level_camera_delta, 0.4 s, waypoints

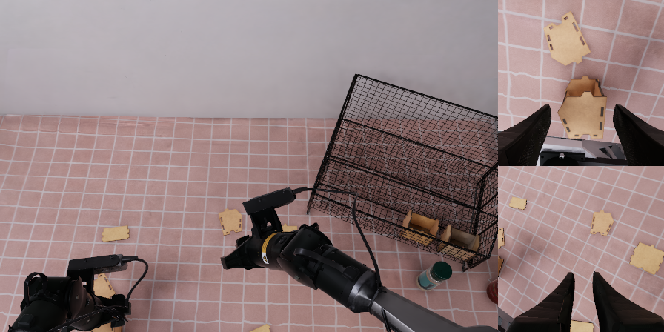R 0 782 249, -36 88 30, 88 22 41, 20. L -275 870 138, 0 100 1, 99 0 12, 67. Camera 939, 0 88 47, 100 -1 0

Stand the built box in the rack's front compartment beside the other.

R500500500500500500501 L500504500499500500472
